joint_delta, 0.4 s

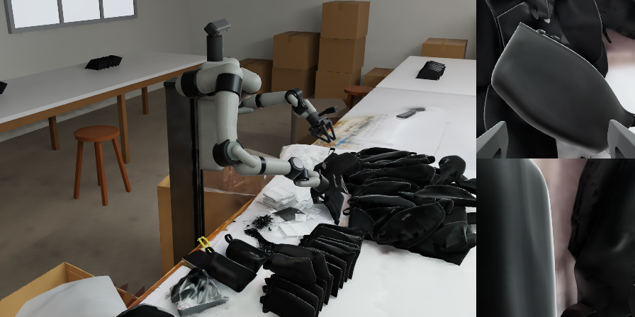R joints -13 34 -52 -102 -27 20 -17, 501 11 60, 55 52 -65, 80 -10 59, 89. L joints 33 54 39 -144 61 57 -5, 448 297 197, 69 -24 -68, -26 -96 7, 58. Torso joints 679. Base. Camera 592 -1799 861, -24 91 -34, 97 26 0

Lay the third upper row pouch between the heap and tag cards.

R495589490389538523500501 L500500500500500500500501 B500500500
